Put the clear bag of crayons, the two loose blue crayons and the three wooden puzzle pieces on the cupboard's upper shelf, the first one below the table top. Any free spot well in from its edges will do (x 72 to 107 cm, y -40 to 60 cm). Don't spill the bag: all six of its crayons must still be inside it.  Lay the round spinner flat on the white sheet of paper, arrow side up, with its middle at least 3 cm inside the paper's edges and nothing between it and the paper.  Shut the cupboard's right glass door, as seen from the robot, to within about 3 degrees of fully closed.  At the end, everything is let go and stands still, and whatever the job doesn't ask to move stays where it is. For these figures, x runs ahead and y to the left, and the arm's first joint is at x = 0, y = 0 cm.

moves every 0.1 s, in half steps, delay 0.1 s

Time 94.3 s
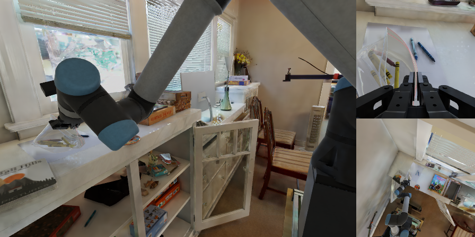C516 R413542386447554566568482571003

R500482500
R500484500
R498486500
R498490500
R498494500
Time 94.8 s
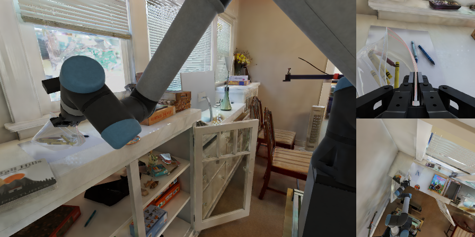C516 R414540386445552565567482572003

hold
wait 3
R509504495
R537510477500498500497
R576516452500494498497
R625520423498490498497
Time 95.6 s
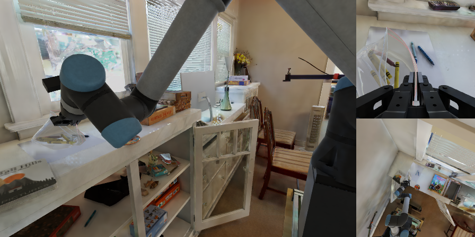C516 R415540385445552565567482572003

R668522399496486497497
R705522384495484495497
R724520380495484495497
R677514406496488497497
R674510415496488497497
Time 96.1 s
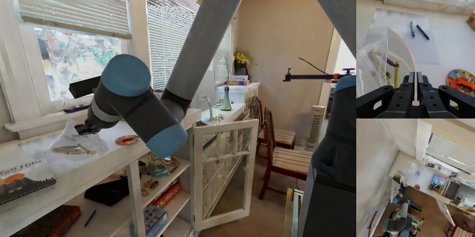C516 R439543371442555560562482576003

R654506427496490497497
R629504441497492496497
R591502458498494498497
R557502472
R530502484
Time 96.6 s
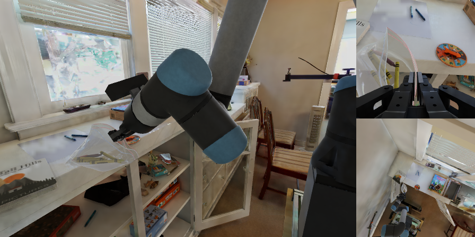C516 R460544361440557557559482579003

R515502490
R509502493
R505502495
R503500496
hold
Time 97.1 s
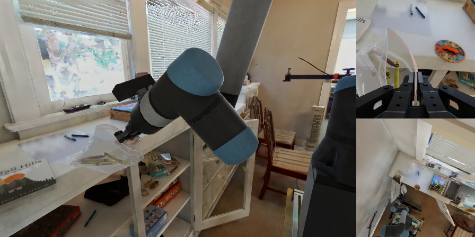C516 R463544360440557556558483579003

hold
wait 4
R494512501500498498497
R479544497500492498497
R462590491497484494497
R447644483495474493497
